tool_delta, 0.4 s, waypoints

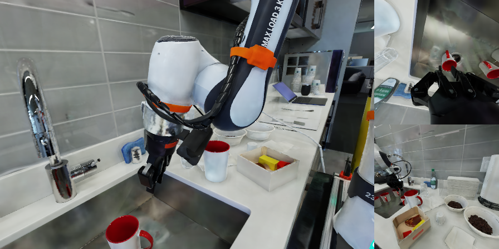R -95 283 390, -23 96 15, -34 6 -94, 35. Camera 354, -1 31 95, 100 4 0

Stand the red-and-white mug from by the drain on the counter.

R459591628500487494501
